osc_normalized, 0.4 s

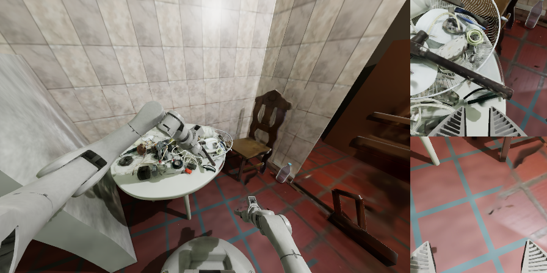R 422 -244 -202, 49 -2 -87, -1 -100 2, 119. L 565 47 178, 43 -30 -85, -61 -79 -3, 29. Base. Camera 47 24 650, 84 0 -54, 1 -100 1

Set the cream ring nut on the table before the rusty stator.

[0.000, 0.000, 0.000, 0.000, 0.000, 0.000, -0.99, 0.000, 0.000, 0.000, 0.000, 0.000, 0.000, 0.53, 0.114, -0.048, 0.000]
